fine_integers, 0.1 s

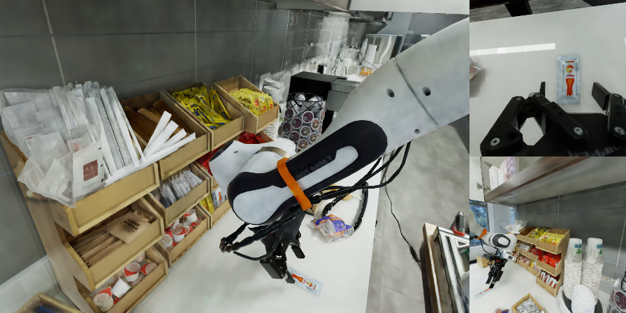R 429 195 32, -57 -13 -81, 1 99 -17, 70. Camera 371 656 557, 41 -78 -47, -87 -49 5
42914,19466,3200,-793,-25243,2120,7022

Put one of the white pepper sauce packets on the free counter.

43124,19551,7377,-844,-25948,2012,6972
